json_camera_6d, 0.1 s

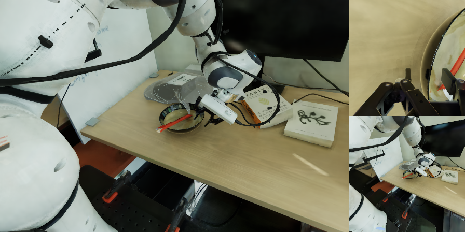R 113 20 896, -40 60 69, -82 -57 1, 50. Camera 602, -12 -80 -58
{"arm": {"position": [0.113, 0.020, 0.896], "rotation": [-0.399, 0.567, -0.721, -0.825, -0.565, 0.012], "gripper": 0.050}}

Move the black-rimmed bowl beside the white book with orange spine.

{"arm": {"position": [0.117, 0.022, 0.900], "rotation": [-0.405, 0.577, -0.709, -0.837, -0.547, 0.033], "gripper": 0.050}}
